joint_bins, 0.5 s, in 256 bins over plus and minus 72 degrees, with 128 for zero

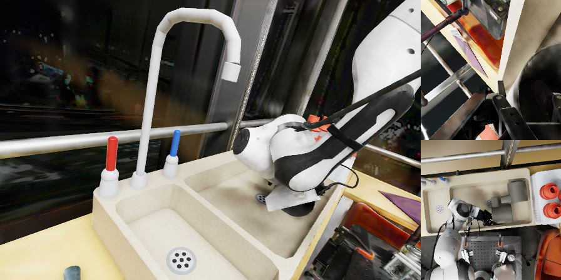R joints 26 38 -15 -114 -40 101 96, 446 -100 126, -39 -81 -43, 65 8 -75, 40. Camera 313 576 428, 64 -69 -34, -66 -72 23

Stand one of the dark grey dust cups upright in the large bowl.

129 128 127 127 128 129 127 113
